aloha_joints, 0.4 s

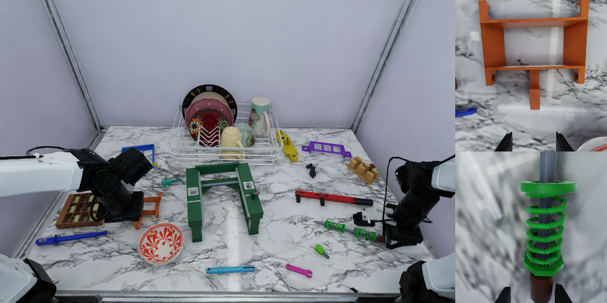R joints -15 80 38 -50 0 -86, 180 -449 28, -3 1 -100, 95 -32 -4, 36. L joints -39 79 47 -48 -10 -41, 217 265 77, 26 3 -97, 7 -100 -1, 38. Camera -186 11 652, 77 -1 -64, 0 -100 2
[-0.675, 1.381, 0.823, -0.832, -0.170, -0.719, 0.41, -0.266, 1.400, 0.657, -0.869, 0.008, -1.508, 0.39]

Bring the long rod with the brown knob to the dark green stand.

[-0.675, 1.381, 0.823, -0.832, -0.170, -0.719, 0.40, -0.269, 1.435, 0.629, -0.775, 0.009, -1.512, 0.39]
